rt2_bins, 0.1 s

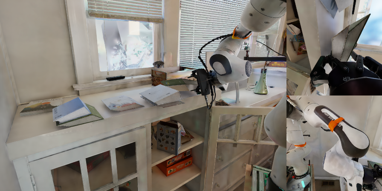R 453 -418 62, 86 -37 -35, 32 -13 94, 76. Camera 127 547 277, 55 -79 -27, -82 -57 -3

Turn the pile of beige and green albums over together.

0 117 133 128 127 128 129 33
